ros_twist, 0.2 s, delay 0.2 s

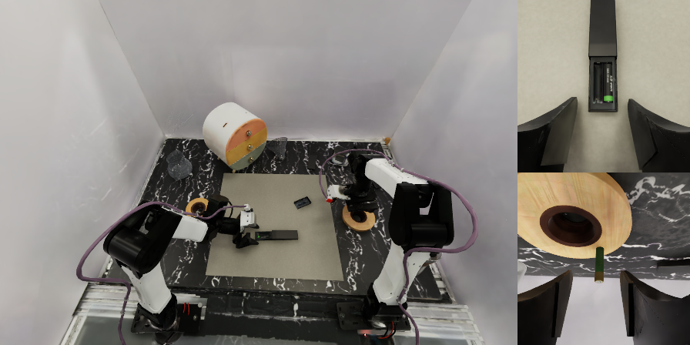R 353 -378 69, 0 -18 -98, 100 0 0, 55. L 259 38 23, 1 -91 -41, -100 -1 -1, 56. Camera -81 8 817, 62 2 -78, -1 -100 -3

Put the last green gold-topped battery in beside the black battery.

right_twist: {linear: {x: 0.000, y: 0.000, z: 0.000}, angular: {x: 0.02, y: 0.03, z: 0.01}}
right_gripper: {position: 0.012}
left_twist: {linear: {x: 0.000, y: 0.000, z: 0.000}, angular: {x: 0.00, y: 0.00, z: 0.00}}
left_gripper: {position: 0.018}
